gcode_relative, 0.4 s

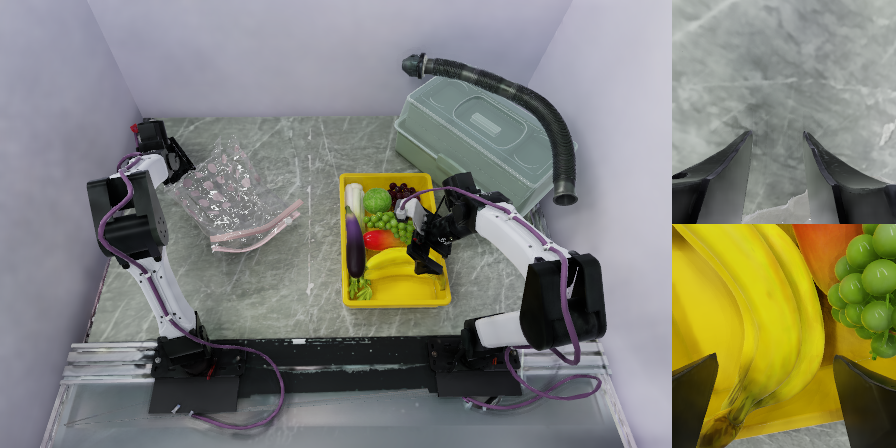R 222 -201 74, 9 55 -83, 95 -29 -8, 87. L 488 412 53, 64 19 -75, 51 -83 22, 40. Camera -206 22 942, 51 -2 -86, -2 -100 1

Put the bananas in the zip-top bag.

T1 G91 G1 X-0.3 Y0.3 Z-12.8 A-0.1 B0.1 C0.0 S88.2
T2 G91 G1 X1.0 Y0.0 Z2.0 A0.0 B-0.2 C-0.1 S40.0
